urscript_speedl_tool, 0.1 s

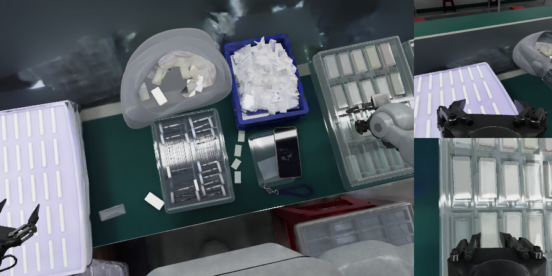R 501 1161 278, 17 96 21, 95 -22 21, 37. L -484 997 27, 11 57 81, 99 1 -15, 89. Camera 1231, 0 98 20, 100 0 0

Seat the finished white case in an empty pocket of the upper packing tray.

speedl(in_tool([0.009, 0.014, -0.018, 0.00, 0.00, 0.00]), a=5) # right
rq_move(152) # right
speedl(in_tool([0.000, 0.000, 0.000, 0.00, 0.00, 0.00]), a=5) # left
rq_move(0) # left
